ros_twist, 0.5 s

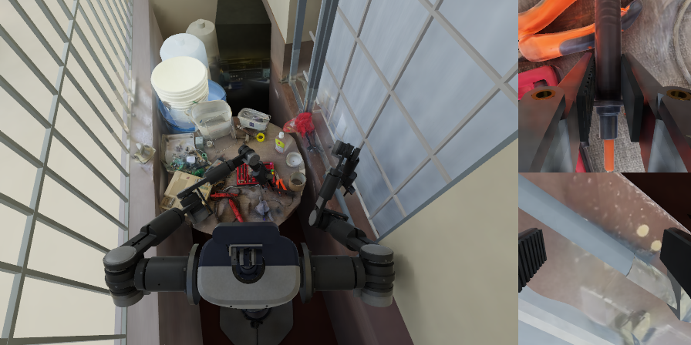R 462 -428 115, 2 -3 -100, 68 74 -1, 74. L 521 -96 29, -12 -40 -91, -96 26 1, 16. Camera -151 -33 1369, 50 0 -87, -1 -100 -1

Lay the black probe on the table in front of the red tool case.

right_twist: {linear: {x: 0.000, y: 0.000, z: 0.000}, angular: {x: 0.00, y: 0.00, z: 0.00}}
right_gripper: {position: 0.074}
left_twist: {linear: {x: -0.001, y: -0.004, z: 0.030}, angular: {x: 0.00, y: -0.01, z: 0.00}}
left_gripper: {position: 0.010}
